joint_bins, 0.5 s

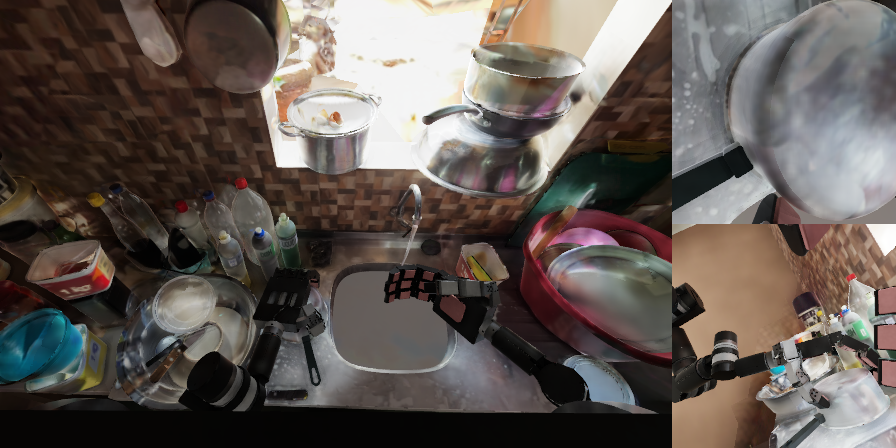R joints -113 72 84 -109 68 22 48, 453 -181 243, 62 50 60, 15 68 -72, 86, tips -30 89 164, 1 177 200, -2 203 177, -1 223 148. L joints 83 99 118 82 62 -23 117, 473 80 76, 32 -86 -39, -74 -48 47, 90, tips -49 -84 160, 17 -195 197, 12 -220 172, 10 -236 140. Torso joints 120. Base. Camera 113 -1 862, 66 1 -75, 1 -100 -1

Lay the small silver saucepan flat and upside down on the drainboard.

128 128 128 128 128 128 128 186 128 128 128 128 128 128 128 128 128 128 128 128 127 128 129 125 134 128 121 185 128 128 128 128 128 128 128 128 128 128 128 128 128 128 128 128
